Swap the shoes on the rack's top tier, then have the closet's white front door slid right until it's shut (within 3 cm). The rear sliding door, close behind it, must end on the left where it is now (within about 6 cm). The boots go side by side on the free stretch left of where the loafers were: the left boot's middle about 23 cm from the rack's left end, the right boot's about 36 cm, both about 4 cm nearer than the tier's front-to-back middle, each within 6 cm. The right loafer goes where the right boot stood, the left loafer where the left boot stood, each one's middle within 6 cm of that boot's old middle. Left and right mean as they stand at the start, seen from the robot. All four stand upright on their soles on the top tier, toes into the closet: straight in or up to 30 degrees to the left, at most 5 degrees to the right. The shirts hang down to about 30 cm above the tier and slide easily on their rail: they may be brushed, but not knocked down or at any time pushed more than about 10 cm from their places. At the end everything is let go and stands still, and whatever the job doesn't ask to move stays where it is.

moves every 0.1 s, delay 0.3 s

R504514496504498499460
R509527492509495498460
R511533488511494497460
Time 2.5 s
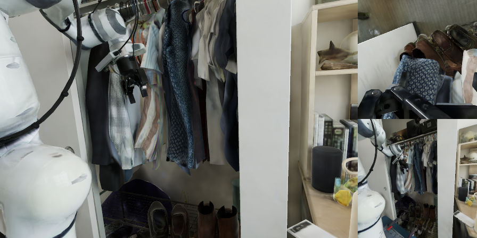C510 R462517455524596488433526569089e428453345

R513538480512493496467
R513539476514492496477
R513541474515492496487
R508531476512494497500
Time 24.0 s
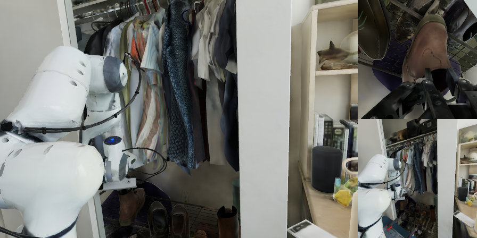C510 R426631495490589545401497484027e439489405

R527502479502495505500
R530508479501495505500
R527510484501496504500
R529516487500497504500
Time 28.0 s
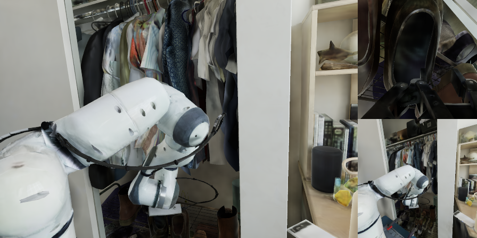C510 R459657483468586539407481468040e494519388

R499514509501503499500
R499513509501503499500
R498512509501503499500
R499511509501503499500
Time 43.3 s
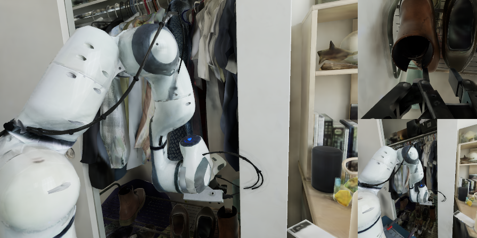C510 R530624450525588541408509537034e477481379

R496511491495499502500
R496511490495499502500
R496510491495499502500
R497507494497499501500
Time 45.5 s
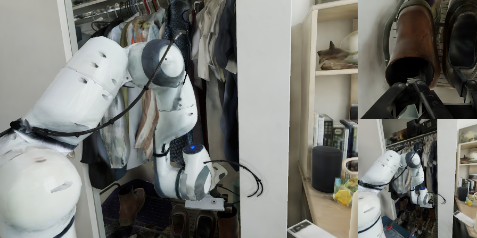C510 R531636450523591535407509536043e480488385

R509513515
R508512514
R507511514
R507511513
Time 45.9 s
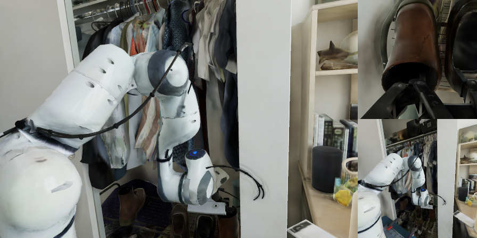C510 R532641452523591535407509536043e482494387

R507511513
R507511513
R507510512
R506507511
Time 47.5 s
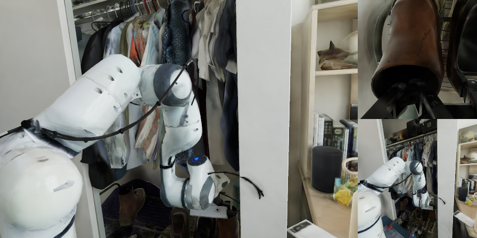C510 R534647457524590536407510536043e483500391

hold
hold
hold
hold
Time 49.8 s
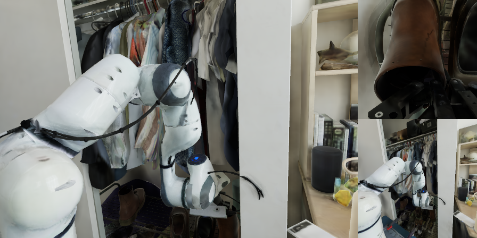C510 R535646457524590535408510538008e482499391

R486428467
R483426461
R480420457500500500492
R482433466
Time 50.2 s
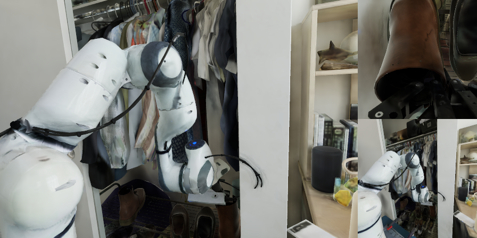C510 R535631454526590534410510542008e477487385

R476437471
R470442476
R459451486501496500492
R452458493501495500492
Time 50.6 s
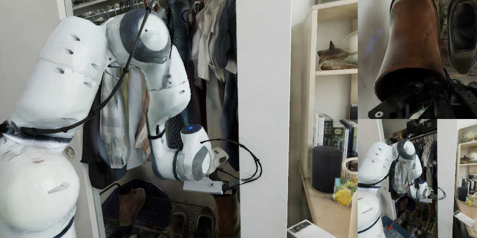C510 R532618446526591533411509544008e472475375

R456465496501495499492
R455471500501495498492
R455475505502495498492
R453477509502496498492
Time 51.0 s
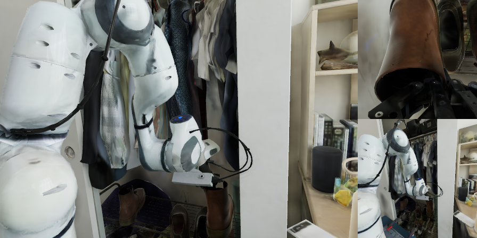C510 R521608442523591534410507542008e464466367

R463477509503497498492
R463477510504497498492
R463477511505496498492
R460477511505495498492
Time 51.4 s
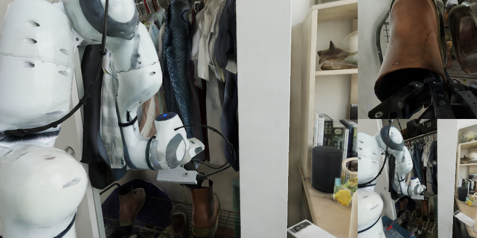C510 R509607442521592533408507538008e457463367

R467478509505495498492
R465478511505495498492
R465479513505495498492
R461479515505495498492
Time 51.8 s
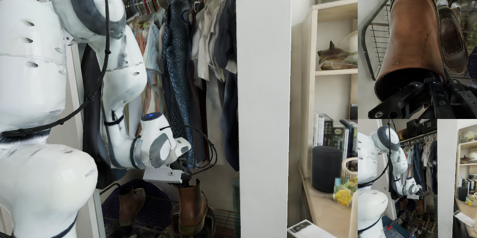C510 R495606446520592534407506537008e449461369

R467480514505495498492
R466481517505495498492
R467481519505495498492
R465482523505495498492
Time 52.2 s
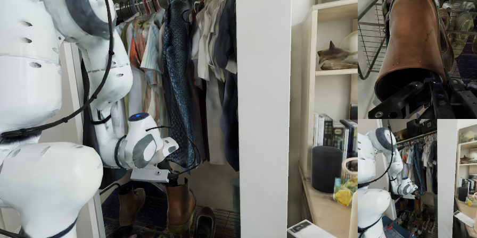C510 R483606449519591536407505535008e442460370

R471483521505496498492
R471485526504496497492
R473487531504497497492
R470489537504497496492
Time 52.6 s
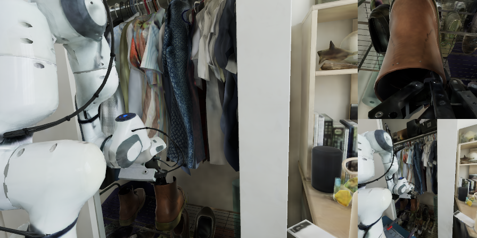C510 R473605452518591537406505533008e437460371

R476492535504497497492
R476495538503497497492
R477496540503498496492
R476496544503499496492
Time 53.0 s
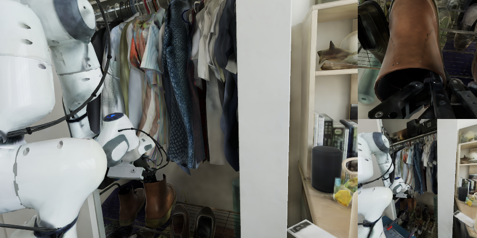C510 R462604457518590539406505533008e429461372

R479496540503499497492
R476497543503499497492
R476499544503500497492
R474500547503500497492
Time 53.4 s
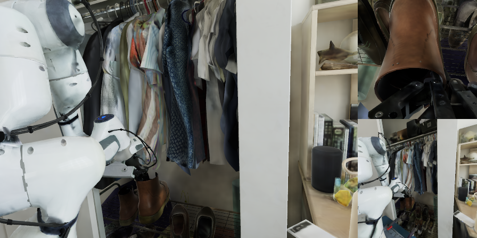C510 R452605465520590540406506532008e419464377

R481498539503500497492
R484506540503500497492
R488513541502500497492
R493514538
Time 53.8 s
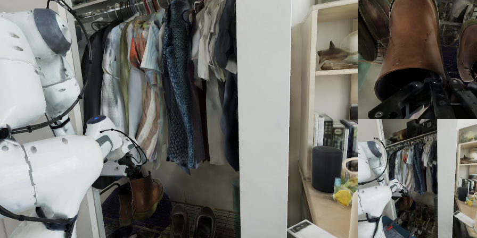C510 R444607474521589540406507532008e409469380

R496522539
R499530539
R501531537
R505534538
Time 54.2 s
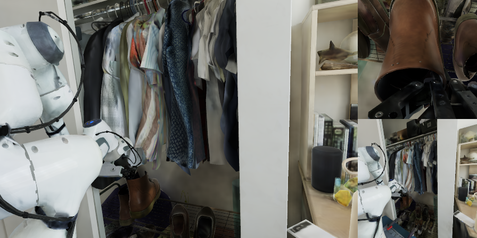C510 R439610480523589540406509533008e402474384

R507535539503500500492
R506532538504500500492
R505534539504499499492
R504533538504499499492
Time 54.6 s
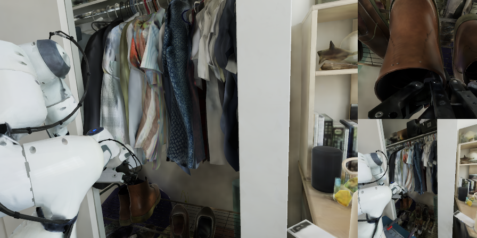C510 R438622487523589539406510533008e401484393

R503531536504498499492
R502528531503498500492
R503523527503498500492
R503518523503498500492
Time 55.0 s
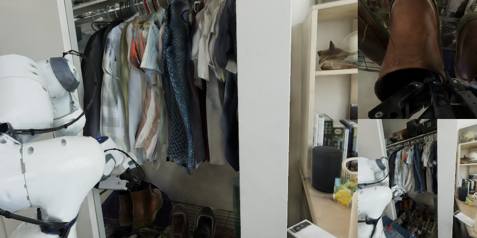C510 R439632493523589538407510534008e402493401

R503510520503498500492
R502507516503498500492
R501504514503498500492
R500504512
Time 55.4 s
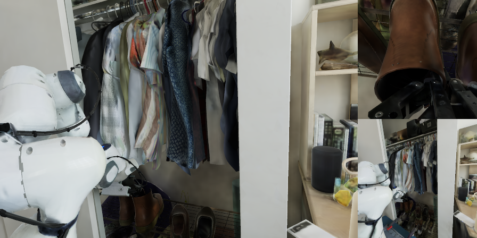C510 R440642497523590538406510534008e402502406

R501504511502498501492
R501504511
R502504511
R502503511
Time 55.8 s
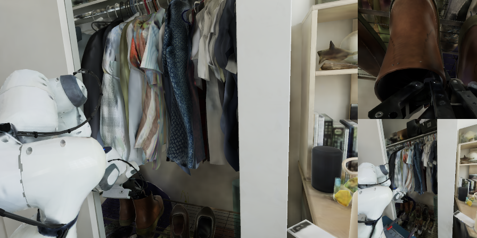C510 R440645498523590538406510534008e403505408

R502502510
R502502510
R501501509
R501501509
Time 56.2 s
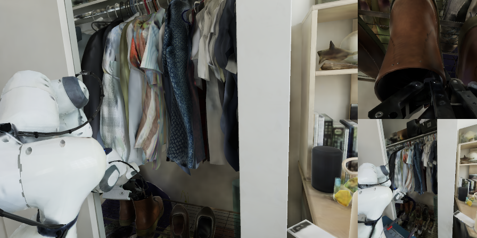C510 R440646498523590538406510534008e404506409

R501501509
R501501509
R501500507
R500500504
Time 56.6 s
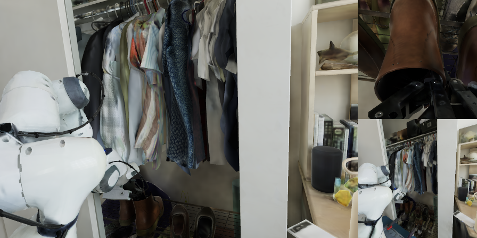C510 R440647499523589538406509534008e404506409

hold
hold
hold
hold
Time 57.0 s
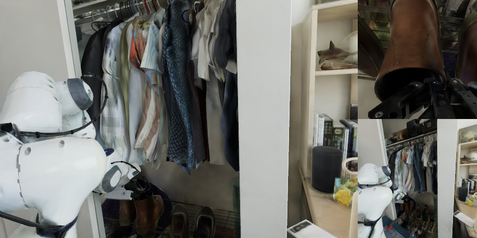C510 R440647501522589540406509533008e406507410

hold
hold
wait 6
R501499499
R502499499
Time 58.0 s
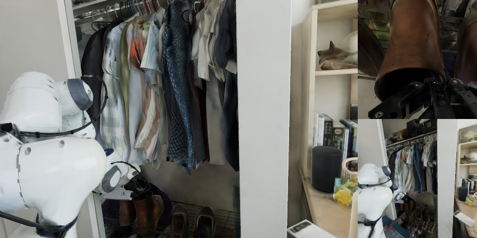C510 R440647501522589540406508533008e406507410

R502499499
R502499499499501500519
R502499499499501500519
R502499499499501500519
R500502496499501500509
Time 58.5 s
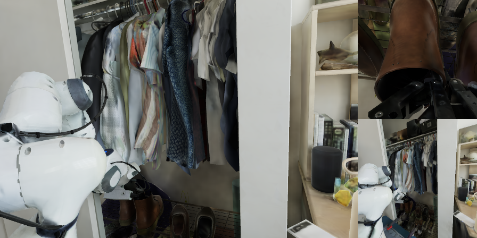C510 R440647501522589540406508532008e406507410

R498505494
R498506494
R499506493
R500506494
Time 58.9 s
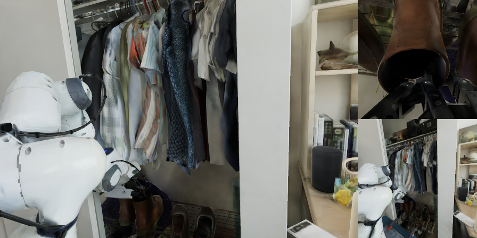C510 R440645502523588541406509532027e405507410

R501505495
R501503497
R501502499
R496485492
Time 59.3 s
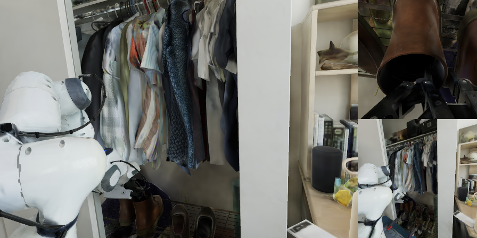C510 R440646501523589540406509533027e405507410

R491468486
R488454479
R486444474
R494450470499499502500
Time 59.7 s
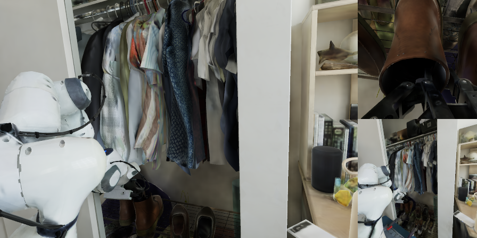C510 R440646500523589539406510533027e404506409

R505459467498497502500
R521473465497496501500
R534481466498493499500
R534486471499492499500
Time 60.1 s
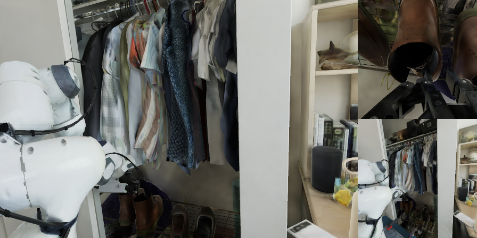C510 R437634496524588541406510533027e401497403

R536489474500491499500
R535490477500490500500
R536490478500490500500
R525489485501491500500
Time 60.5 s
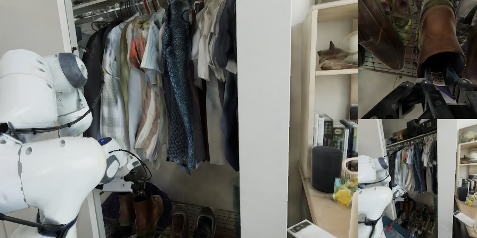C510 R446631487524589538406512531027e408489401

R526491487502492500500
R526495489502491499500
R531499487502491499500
R525498491502493499500
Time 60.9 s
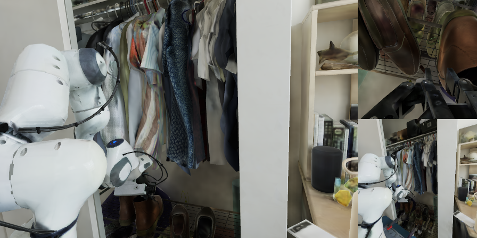C510 R458632479523590537404514525027e422486403

R528502493502493500500
R528506495502493500500
R533511495502492499500
R527510498502494499500
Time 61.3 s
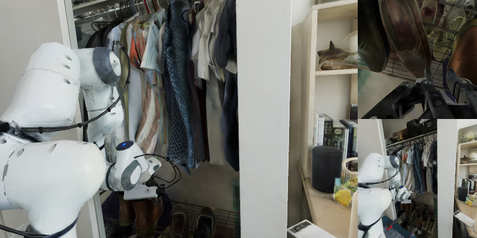C510 R469634474522590538403515520027e434486403

R529513498503494499500
R528514501503493499500
R529515503503493499500
R529514505503494499500
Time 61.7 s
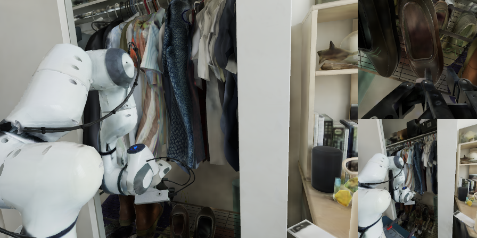C510 R479637469522590537403516517027e444488403

R526512507504494499500
R520509510504494500500
R515507511504495500500
R513505512504495500500
